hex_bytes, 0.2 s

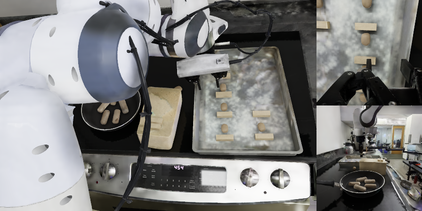R 22 781 632, 11 99 -6, -99 11 6, 52. Camera 872, -14 80 59, 99 17 0

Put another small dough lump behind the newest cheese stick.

721A2077879282B81167A
